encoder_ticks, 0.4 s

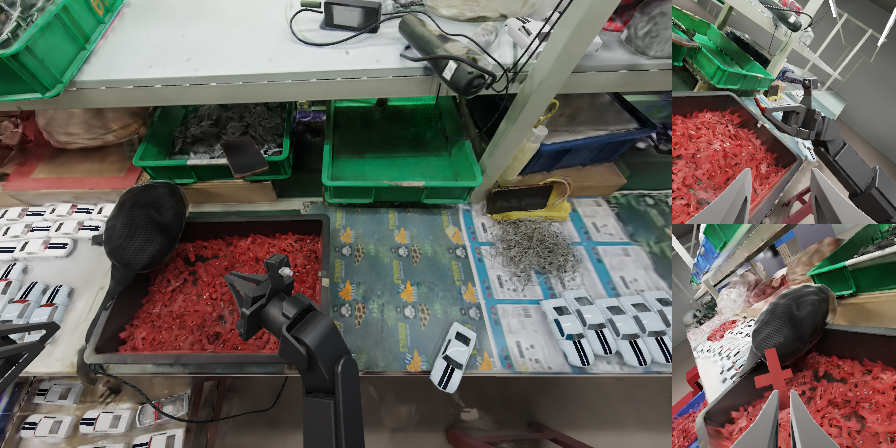R joints -45 10 12 -55 -63 35 43, 646 -85 193, 57 82 -5, 70 -51 -51, 7. L joints 36 -28 -19 85 89 -20 -46, 544 131 255, 48 -88 2, -73 -39 57, 36. Camera 484 -276 634, 52 3 -85, 0 -100 -4
1534,2165,2180,1418,1327,2449,2539,7,2463,1733,1827,3013,3059,1820,1529,36

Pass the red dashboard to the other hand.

1551,2167,2145,1388,1224,2490,2563,0,2509,1838,1792,2882,3092,1709,1531,38
